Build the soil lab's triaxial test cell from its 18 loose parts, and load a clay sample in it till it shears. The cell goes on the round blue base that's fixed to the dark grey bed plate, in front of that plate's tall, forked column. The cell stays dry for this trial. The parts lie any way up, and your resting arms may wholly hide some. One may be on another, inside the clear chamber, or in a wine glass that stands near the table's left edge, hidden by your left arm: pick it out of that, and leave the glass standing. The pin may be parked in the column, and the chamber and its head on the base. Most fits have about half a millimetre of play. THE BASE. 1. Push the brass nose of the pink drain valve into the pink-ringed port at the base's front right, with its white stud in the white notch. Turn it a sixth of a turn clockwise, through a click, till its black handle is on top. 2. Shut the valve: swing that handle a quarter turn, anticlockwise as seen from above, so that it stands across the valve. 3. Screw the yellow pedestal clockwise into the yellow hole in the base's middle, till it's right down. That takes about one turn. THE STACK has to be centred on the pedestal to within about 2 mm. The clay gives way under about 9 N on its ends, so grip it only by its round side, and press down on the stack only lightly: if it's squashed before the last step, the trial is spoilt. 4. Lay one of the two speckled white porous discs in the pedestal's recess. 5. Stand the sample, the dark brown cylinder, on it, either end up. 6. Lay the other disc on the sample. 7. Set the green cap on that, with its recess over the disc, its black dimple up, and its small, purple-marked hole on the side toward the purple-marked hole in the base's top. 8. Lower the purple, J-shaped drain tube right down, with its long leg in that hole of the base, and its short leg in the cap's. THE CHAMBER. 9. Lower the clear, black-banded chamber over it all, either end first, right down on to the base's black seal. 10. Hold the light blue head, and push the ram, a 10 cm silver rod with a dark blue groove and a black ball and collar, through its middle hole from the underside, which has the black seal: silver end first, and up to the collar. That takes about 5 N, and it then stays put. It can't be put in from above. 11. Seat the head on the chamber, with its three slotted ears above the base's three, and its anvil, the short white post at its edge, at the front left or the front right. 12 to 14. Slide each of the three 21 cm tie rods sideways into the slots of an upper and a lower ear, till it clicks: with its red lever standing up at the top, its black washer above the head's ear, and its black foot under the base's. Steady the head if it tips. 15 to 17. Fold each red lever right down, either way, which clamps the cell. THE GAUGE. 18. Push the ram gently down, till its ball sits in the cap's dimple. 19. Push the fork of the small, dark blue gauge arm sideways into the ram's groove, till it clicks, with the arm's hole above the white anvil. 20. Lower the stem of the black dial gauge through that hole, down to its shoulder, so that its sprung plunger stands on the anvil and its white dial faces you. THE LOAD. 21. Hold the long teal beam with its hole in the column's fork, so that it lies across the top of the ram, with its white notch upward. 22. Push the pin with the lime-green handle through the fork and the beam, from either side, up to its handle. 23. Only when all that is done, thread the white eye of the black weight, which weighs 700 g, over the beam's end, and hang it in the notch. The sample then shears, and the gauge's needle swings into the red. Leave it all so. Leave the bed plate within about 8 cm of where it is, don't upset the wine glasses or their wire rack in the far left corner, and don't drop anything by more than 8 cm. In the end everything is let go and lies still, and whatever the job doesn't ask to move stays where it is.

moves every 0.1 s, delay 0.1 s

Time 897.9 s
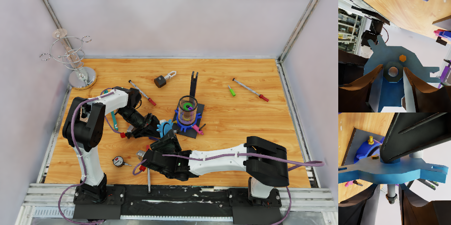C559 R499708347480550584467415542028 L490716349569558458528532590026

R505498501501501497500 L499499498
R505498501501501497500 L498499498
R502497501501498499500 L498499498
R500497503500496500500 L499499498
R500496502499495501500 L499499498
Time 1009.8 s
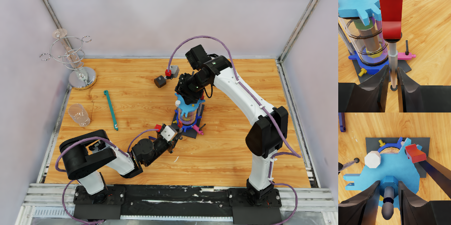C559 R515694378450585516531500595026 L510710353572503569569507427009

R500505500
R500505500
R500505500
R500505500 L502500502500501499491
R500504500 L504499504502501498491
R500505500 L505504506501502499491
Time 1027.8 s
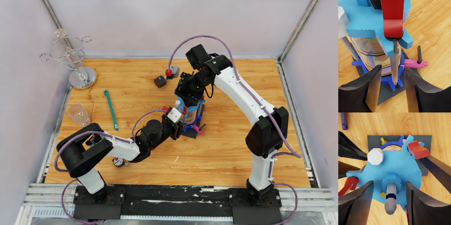C559 R516692376452587513531502595047 L512713365570519569570502428030

R525470485496503496500 L461507475495495509500
R532463485497507494500 L458505474495494511500
R536460481497515492500 L455508477493492515500
R537459476498522490500 L453512480492490518500
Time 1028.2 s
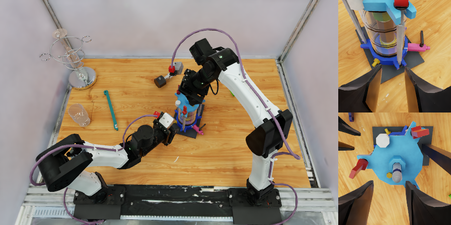C559 R522682374455588515534502594047 L501709358566523571573503431030

R536463475499533490500 L452516484490489520500
R535464475502541489500 L449520486488488522500
R526463486509548495500 L449520487486488522500
R516462497516552499500 L450516488485488522500
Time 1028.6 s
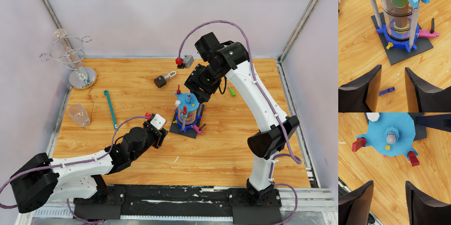C559 R529673369471592527561496579047 L490708353557534575577509437030

R513469503519555503500 L454508488485489519500
R513473508521557506500 L454504488484490518500
R513479511523557509500 L452504487482490516500
R514484511524557511500 L451505485480491516500
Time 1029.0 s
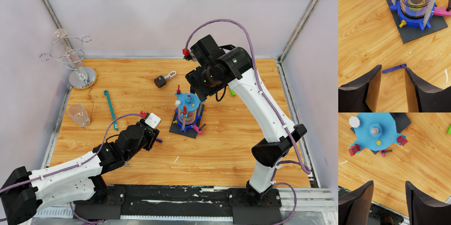C559 R530666367488586550590487542047 L480706351546548574581512442030

R512489513526555514500 L449503484479492515500
R510492515529553517500 L448502482478493515500
R506499520529547517500 L446500482477492512500
R503504525529541517500 L445498481476493510500
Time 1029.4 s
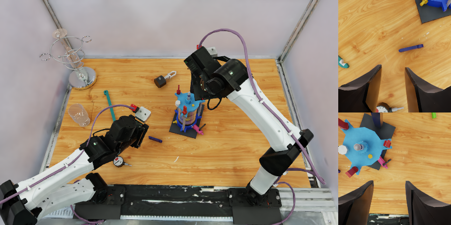C559 R532667367508575566600491497047 L466703350533563570585512449030

R500512531525531514500 L445496481476493507500
R498520533520523510500 L446494481476494505500
R494521530512513507500 L447492482478496502500
R492520526507505505500 L449491483479497500500
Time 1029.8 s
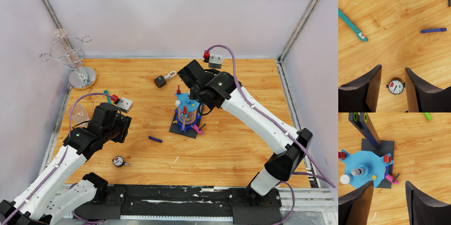C559 R530675373518566573597501475047 L448699350521575562592506462030

R497518518503503501500 L452493486482499499500
R506522511500504496500 L458492487485501498500
R509518507499504495500 L466493489490503497500
R509512505499503496500 L472493491493504497500
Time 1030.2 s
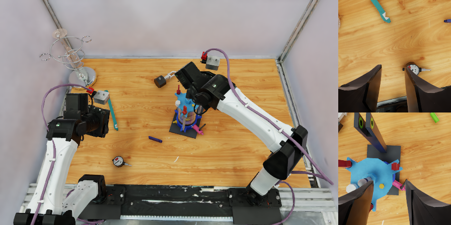C559 R528679376518565574597503474047 L431695350516582555596500472030

R509508505500503497500 L479494496497503499500
R509506505501503498500 L482493502500501501500
R508506505501503498500 L491495502
R508506504501503498500 L496496500
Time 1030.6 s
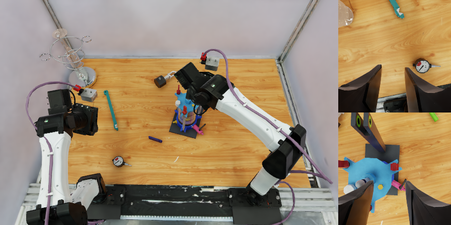C559 R528680376518565573596502474047 L424694351514582556597501475030

R507505504501503498500 L500497499499503500500
R505503503 L501497499
R503500503 L501497499
R502499502 L501498499
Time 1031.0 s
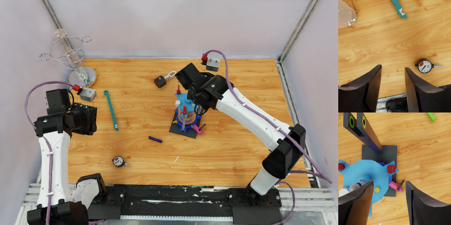C559 R530681377521565573596501472047 L423693351514582556596502474030

L501499498
L501500497
L501501496
L501501497
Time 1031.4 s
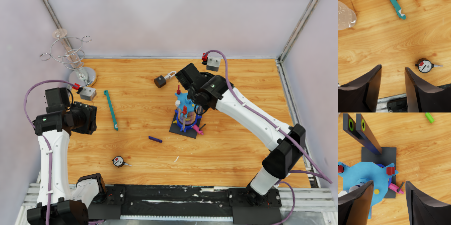C559 R530681377521564574596501471047 L424692351515582555596501472030

L500501498
hold
hold
hold
